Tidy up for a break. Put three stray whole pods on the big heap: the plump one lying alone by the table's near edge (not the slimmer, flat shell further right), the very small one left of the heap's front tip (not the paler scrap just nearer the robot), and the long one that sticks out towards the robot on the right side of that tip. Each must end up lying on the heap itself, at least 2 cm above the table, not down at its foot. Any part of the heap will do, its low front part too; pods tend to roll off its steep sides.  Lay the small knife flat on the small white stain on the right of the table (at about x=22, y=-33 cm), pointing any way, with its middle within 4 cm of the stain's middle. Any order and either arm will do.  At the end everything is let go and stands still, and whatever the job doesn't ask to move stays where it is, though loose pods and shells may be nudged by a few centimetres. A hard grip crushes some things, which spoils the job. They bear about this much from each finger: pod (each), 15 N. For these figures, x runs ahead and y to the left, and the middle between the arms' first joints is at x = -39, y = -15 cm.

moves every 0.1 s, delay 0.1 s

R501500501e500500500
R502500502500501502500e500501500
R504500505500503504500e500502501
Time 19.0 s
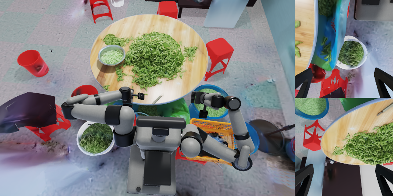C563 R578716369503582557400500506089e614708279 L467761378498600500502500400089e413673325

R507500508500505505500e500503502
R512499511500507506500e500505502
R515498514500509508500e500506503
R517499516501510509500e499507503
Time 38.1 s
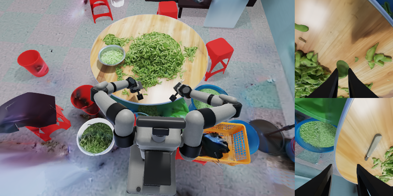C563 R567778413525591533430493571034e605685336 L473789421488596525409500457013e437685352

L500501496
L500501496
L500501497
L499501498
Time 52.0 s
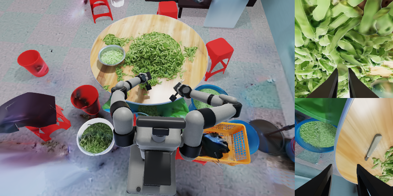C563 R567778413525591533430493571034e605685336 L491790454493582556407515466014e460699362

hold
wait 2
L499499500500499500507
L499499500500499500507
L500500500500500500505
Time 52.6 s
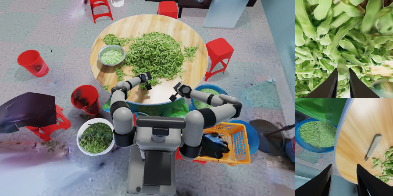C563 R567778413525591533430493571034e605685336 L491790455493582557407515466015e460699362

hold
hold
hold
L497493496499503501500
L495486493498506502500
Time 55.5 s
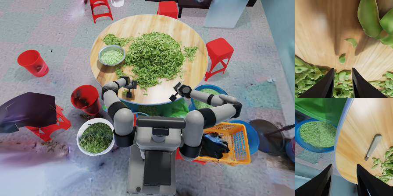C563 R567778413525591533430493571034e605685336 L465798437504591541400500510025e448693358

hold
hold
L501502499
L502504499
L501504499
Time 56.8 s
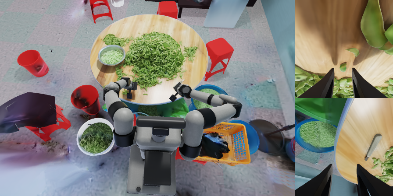C563 R567778413525591533430493571035e605685336 L465802436504592540401500510025e450696359

L502505501
L501505501
L501505501
L500500500
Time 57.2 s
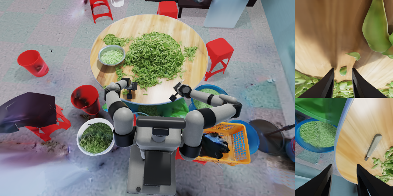C563 R567778413525591533430493571035e605685336 L465803437504591541400500510025e451697359

L500500500
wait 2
L500501500
L500502500
L500502500500500500482
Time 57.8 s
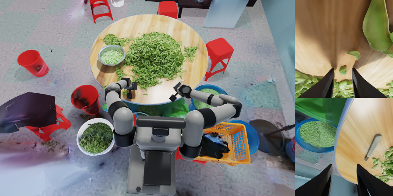C563 R567778413525591533430493571035e605685336 L465803437504591541401500510025e451697359

L500502499500500500482
L502502498500500500490
L503502498
L502502499
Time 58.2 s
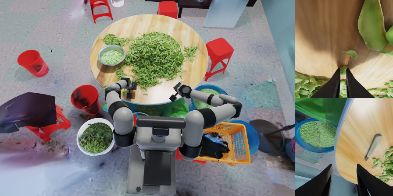C563 R567778413525591533430493571035e605685336 L464803438504591541400500510008e451697359

L502502499
L502493498
L501484499
L499467502
L491453509
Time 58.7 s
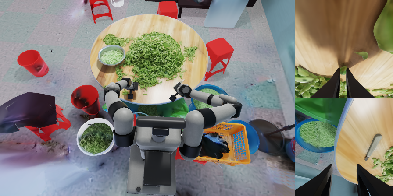C563 R567778413525591533430493571035e605685336 L468801436506592540401502511008e450695358

L489466508
L492486505
L495501498
L497502497
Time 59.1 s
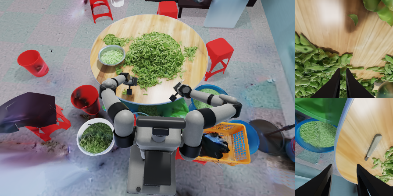C563 R567778413525591533430493571035e605685336 L466789439505591542401500511008e447688358

L496499499
L497499499
L497499499
L498500499
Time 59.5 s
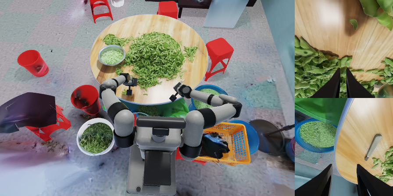C563 R567778413525591533430493571035e605685336 L466790438504591541401500510008e446688358

hold
hold
hold
L508494506503495499500
L516489511507489498500
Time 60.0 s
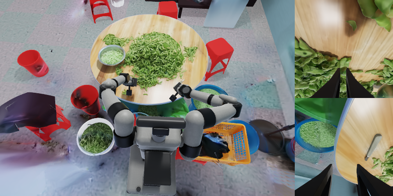C563 R567778413525591533430493571035e605685336 L466790438503591541400500508008e446688358

L528487516509488497500
L532488518508490497500
L526491516506492498500
L533493516506492497500
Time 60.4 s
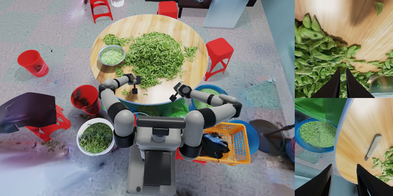C563 R567778413525591533430493571035e605685336 L473786443498587550400502493008e446688358

L537496517507491497500
L534498514506493497500
L533501513505493497500
L526503515505492498500
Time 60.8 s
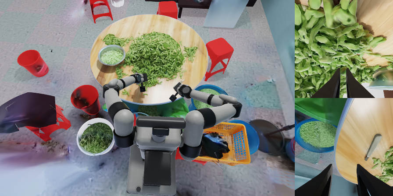C563 R567778413525591533430493571035e605685336 L485784449494582557402505483008e451691360

L523504515505493498500
L520504512504495498500
L513505511504495499500
L508505511504495499500
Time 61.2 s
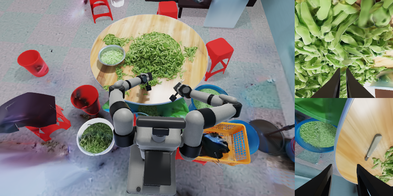C563 R567778413525591533430493571035e605685336 L493786453491579560404509474008e458695362

L506505509503496499500
L505504507503497499500
L505503507503497500500
L505503506502497500500
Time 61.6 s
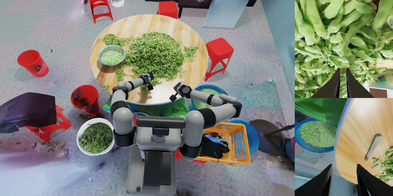C563 R567778413525591533430493571035e605685336 L495788456489578562406511469008e462699362

L505502506502498499500
L505501506503498499500
L503502506503497500500
L503502504
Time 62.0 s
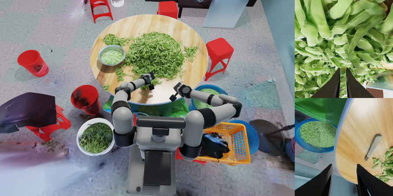C563 R567778413525591533430493571035e605685336 L496789457487576563407512466008e465701362

L504500503
L502499502
L500499502
L500499502
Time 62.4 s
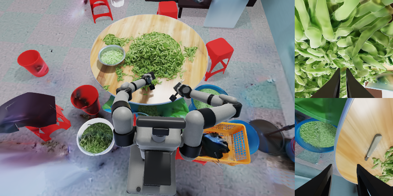C563 R567778413525591533430493571035e605685336 L497790457487576564407513465008e466701362

L500499502
hold
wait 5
L500500500500500500508
L500500500500501500508
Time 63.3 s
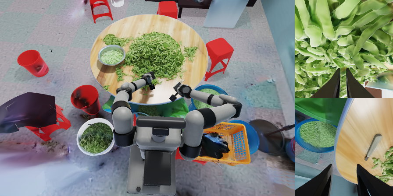C563 R567778413525591533430493571035e605685336 L497790458486576564407513465009e467701362

L500500500500500500506
hold
hold
hold
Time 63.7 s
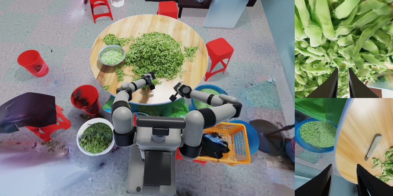C563 R567778413525591533430493571035e605685336 L497790458486576564407513465014e466701362

L500494497497503500500
L500488493494506500500
L498482481491510501500
L495481472489513503500
L492489479492509502500
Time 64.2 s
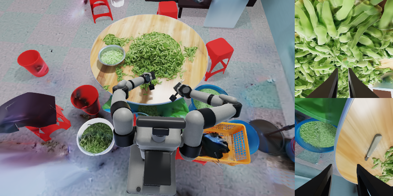C563 R567778413525591533430493571035e605685336 L499785452493581558404510475014e461696362

L491497479493507502514
L496504468491509502514
L499508465490509501509
L498513473491509501500
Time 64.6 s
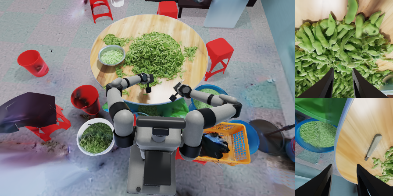C563 R567778413525591533430493571035e605685336 L496785442497587549401504487027e454690361

L497516479492509501500
L499519480492508501500
L497515486494506501500
L501515490495506501500
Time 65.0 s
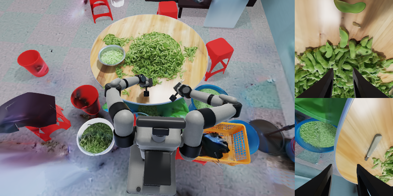C563 R567778413525591533430493571035e605685336 L495790435500592540400502496027e453690360

L502514493495506501500
L502513495495506501500
L503510496496505500500
L504506499497503500500
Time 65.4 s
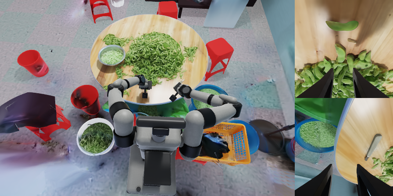C563 R567778413525591533430493571035e605685336 L495795433501594534400500504027e456692361

L503506498498503500500
L503506498498503500500
L502506497497503500500
L502506497497503500500
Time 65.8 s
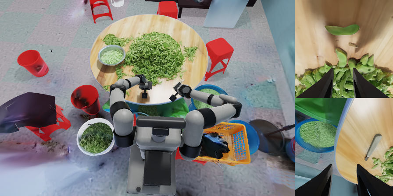C563 R567778413525591533430493571035e605685336 L495797432502595532400499507027e459694362

L502504498
L502502498
L502501499
hold
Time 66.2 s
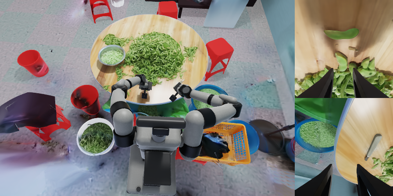C563 R567778413525591533430493571035e605685336 L495798432502596529400499509027e461695362

L502500499
L501500498
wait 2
L500502499500499500500
L501504499500498500500
L501504499
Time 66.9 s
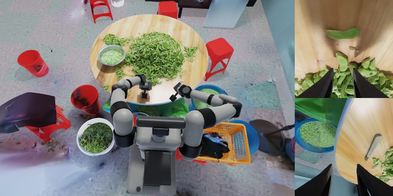C563 R567778413525591533430493571035e605685336 L495799432502596529400499509027e461695362

L501505500500497500500
L502504501500496500500
L502503501500497500500
L501503500
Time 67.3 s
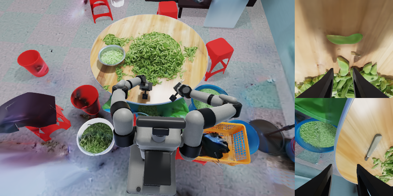C563 R567778413525591533430493571035e605685336 L496801431501596529400499507027e461696362

L500504501
L500505502
L501505502
L502504501
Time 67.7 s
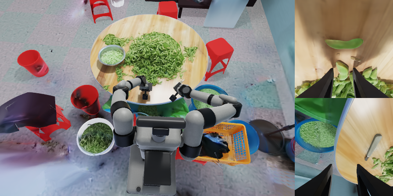C563 R567778413525591533430493571035e605685336 L495802431501596528400499506027e462697362

L502504501
L501505502
L501505502
L501507500
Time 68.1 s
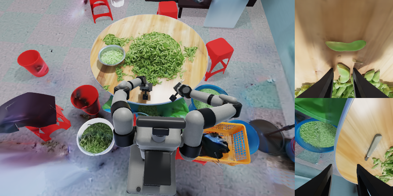C563 R567778413525591533430493571035e605685336 L496803432501596529400499506027e464698362

L500500500
L500500500
hold
hold
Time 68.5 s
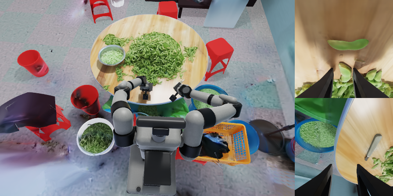C563 R567778413525591533430493571035e605685336 L496803432502596529400500506027e464698362

L499501500
L499502501
L499502501500500500485
L499502500500500500485
L500502499500500500490
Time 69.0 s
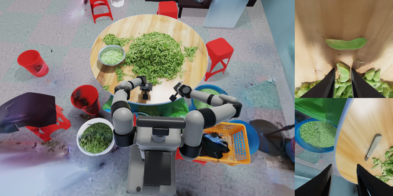C563 R567778413525591533430493571035e605685336 L495803432501596529400499505018e464698362

L503500498
L502500498
L502500498
L498492499
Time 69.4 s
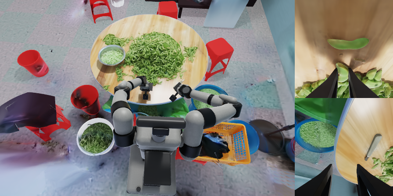C563 R567778413525591533430493571035e605685336 L496803432502596529400500506014e464698362

L498483499
L497467503
L496456508
L496470506
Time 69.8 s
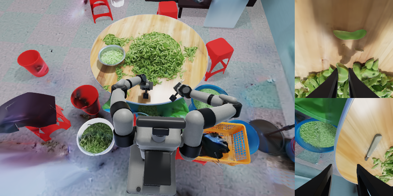C563 R567778413525591533430493571035e605685336 L497795432502596529400501506014e460694362

L496489502
L497502496
L499503496
L499502497
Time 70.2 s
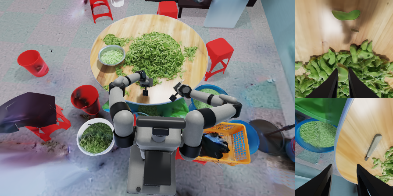C563 R567778413525591533430493571035e605685336 L496789434502595530400500506014e458689362

L499501498
L499501498
hold
hold
